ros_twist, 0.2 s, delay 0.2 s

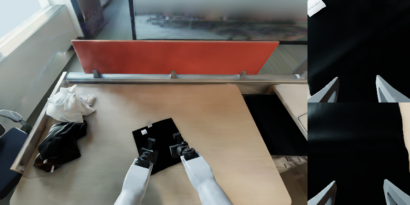R 542 -92 36, 57 20 -80, 32 -95 -1, 62. L 506 71 38, 57 -16 -80, -26 -96 0, 51. Base. Camera 157 59 974, 62 -1 -78, -1 -100 1

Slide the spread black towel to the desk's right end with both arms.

right_twist: {linear: {x: -0.007, y: 0.003, z: -0.008}, angular: {x: 0.02, y: -0.06, z: 0.01}}
right_gripper: {position: 0.063}
left_twist: {linear: {x: -0.008, y: -0.003, z: -0.006}, angular: {x: -0.02, y: -0.06, z: 0.00}}
left_gripper: {position: 0.052}
cmd_vel: {linear: {x: 0.000, y: 0.000}, angular: {z: 0.00}}
